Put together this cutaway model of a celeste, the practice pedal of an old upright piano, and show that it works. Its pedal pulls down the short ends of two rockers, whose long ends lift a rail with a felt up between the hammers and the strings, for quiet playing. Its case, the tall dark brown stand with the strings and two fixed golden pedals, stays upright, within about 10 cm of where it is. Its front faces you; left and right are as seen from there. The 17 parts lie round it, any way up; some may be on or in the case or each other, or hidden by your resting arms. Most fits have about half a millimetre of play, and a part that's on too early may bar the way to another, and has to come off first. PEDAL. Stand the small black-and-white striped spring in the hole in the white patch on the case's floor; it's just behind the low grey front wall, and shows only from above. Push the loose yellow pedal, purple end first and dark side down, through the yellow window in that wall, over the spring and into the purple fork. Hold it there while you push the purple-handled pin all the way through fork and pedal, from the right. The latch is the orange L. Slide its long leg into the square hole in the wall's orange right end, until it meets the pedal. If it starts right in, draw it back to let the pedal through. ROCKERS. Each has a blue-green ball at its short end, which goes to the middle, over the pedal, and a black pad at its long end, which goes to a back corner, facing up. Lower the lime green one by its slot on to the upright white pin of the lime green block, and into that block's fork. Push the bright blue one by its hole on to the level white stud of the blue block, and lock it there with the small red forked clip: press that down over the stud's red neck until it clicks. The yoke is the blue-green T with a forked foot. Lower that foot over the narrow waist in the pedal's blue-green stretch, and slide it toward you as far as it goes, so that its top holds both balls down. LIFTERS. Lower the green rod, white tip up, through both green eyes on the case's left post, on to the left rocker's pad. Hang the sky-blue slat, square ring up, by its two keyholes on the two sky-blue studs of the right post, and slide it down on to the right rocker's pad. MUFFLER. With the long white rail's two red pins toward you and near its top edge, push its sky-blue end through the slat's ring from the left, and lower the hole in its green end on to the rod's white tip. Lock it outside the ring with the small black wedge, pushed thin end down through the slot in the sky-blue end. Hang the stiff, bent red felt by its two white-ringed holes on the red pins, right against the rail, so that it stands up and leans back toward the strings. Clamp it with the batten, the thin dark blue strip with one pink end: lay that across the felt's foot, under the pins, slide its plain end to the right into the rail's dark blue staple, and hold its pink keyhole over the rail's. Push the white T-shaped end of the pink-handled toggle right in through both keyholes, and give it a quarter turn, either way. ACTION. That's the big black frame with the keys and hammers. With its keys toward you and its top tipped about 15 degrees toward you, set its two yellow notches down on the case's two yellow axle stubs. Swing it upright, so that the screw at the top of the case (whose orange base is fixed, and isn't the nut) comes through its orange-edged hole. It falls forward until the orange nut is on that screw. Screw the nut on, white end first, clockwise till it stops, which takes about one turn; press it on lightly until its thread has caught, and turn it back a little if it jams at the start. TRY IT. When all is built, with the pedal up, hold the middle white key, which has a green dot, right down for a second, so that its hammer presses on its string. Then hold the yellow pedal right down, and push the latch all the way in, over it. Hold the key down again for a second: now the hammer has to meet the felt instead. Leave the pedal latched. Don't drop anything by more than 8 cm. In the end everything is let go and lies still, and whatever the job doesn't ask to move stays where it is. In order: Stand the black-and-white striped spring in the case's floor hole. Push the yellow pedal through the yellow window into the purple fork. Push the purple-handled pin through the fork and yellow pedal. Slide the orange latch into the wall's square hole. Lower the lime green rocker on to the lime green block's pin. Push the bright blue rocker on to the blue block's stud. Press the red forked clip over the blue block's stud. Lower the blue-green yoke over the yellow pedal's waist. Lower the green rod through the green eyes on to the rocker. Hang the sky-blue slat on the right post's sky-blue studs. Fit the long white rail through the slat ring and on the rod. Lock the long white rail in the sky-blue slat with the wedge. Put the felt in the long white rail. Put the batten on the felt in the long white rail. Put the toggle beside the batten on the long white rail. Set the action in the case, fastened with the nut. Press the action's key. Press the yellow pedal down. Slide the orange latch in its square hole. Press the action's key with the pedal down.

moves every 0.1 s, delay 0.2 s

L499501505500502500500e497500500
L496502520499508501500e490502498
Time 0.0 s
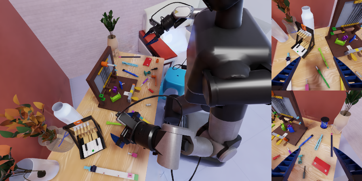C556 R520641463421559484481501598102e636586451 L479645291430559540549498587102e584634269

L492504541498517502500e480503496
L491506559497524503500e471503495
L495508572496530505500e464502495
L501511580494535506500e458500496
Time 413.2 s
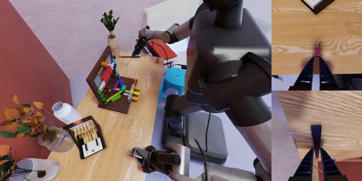C556 R489702491449586500499500400017e565613444 L504693260444582516527500596014e598602238

R502501500500500500485
R502501500500500500485
R506497500
R509492500
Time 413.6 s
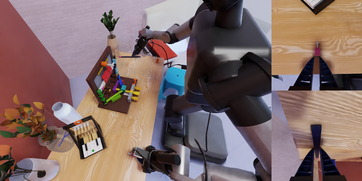C556 R489702491449586501499500400015e565613444 L504693260444582516527500596014e598602238

R511490501
R511489501
R511490501
R509491502
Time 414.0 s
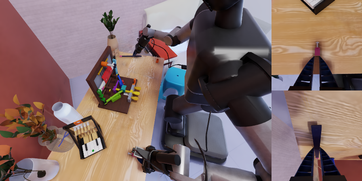C556 R493699491449586500499499400015e570617442 L504693260444582516527500596014e598602238

R505496501
R502499501
hold
hold
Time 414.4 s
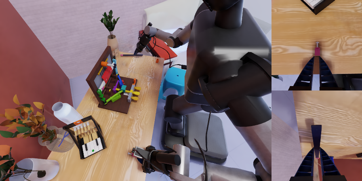C556 R495696491449586500499500400015e574620441 L504693260444582516527500596014e598602238

hold
L497505501500500499522
L495511502500500499522
L494513503501500500513
L494513503
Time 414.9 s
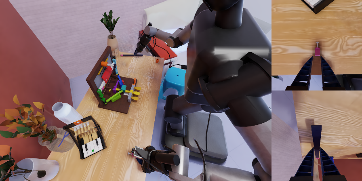C556 R495696491449586500499500400015e574620441 L504694260445582515527500596028e597603238

L494512503
L495509503
L496507502
L495507502
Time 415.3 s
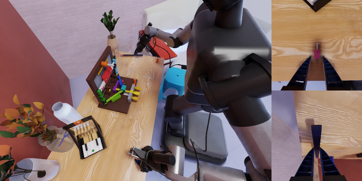C556 R495696491449586500499500400015e574620441 L502699261445582516526499596035e595606239

L495507502
L495506502
L497505501
L498502501500500500464
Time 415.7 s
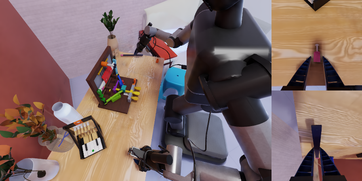C556 R495696491449586500499500400015e574620441 L500702261445582516526499596035e593609239

L499501501500500499464
L499500501500500500478
L500500500500500500481
L500500500500500500481
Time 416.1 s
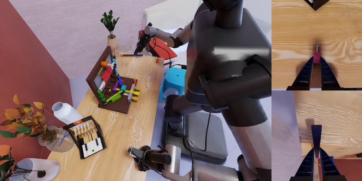C556 R495696491449586500499500400015e574620441 L499703261445582516526499596019e592609240

L501500500500500500481
L501494500
L500488500
L498484499
L499484499
L500490499
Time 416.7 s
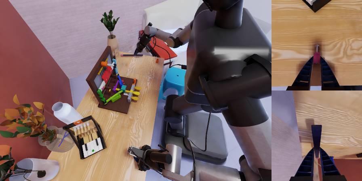C556 R495696491449586500499500400015e574620441 L500700262445582516527499596019e593608239

L500496498
hold
hold
hold
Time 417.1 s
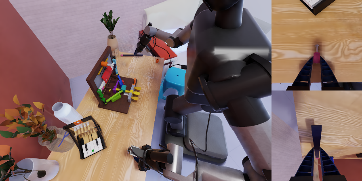C556 R495696491449586500499500400015e574620441 L500697262445582516527499596019e594607238

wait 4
R500500501501499500490e501500500
R501499504505497500490e505502499
R501498508511493501490e511506498
R501497509516489502490e517509496
R501496505520486503490e523511494
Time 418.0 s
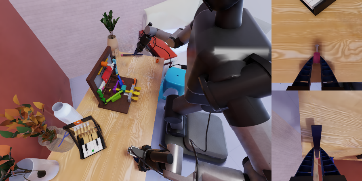C556 R496696493449586503502505400015e576621441 L500697261445582516527499596019e594606238

R499493498522482504490e529512492
R496492487523479504490e532511491
R493490476524477505490e535510490
R492489459523474507490e539509488
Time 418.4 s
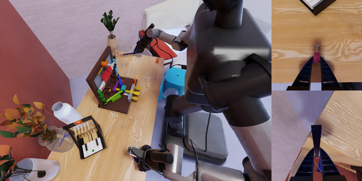C556 R495693494442580516523535409015e586624439 L500697261445582516527499596019e594606238

R493487443522473508490e542507486
R495485430519473510490e543505484
R497481418516474512490e543502483
R502476413513477513490e543498483
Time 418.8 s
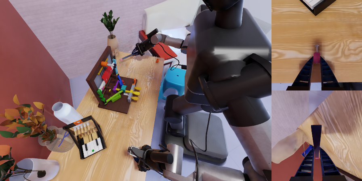C556 R491687481429568519544563435015e599627435 L500697261445582516527499596019e594606238

R506471409510479514490e541496482
R510466412507482514490e538494482
R513462419504486514490e535492483
R514460430502489514490e531491484
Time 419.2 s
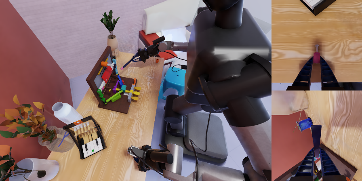C556 R491674443412548502545584470015e617627427 L500697261445582516527499596019e594606238

R514462442501492512490e526491485
R512466456500495510490e521492488
R509473469499497507490e515493491
R506484482499498504490e509496494
